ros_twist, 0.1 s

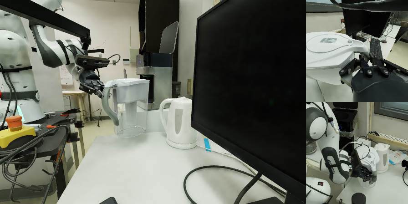R 368 -246 143, 43 -80 -42, -86 -50 6, 27. Camera 364 -817 221, 34 92 -19, 94 -34 0

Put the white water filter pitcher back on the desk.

twist: {linear: {x: 0.004, y: -0.004, z: -0.095}, angular: {x: 0.00, y: -0.01, z: 0.04}}
gripper: {position: 0.000}
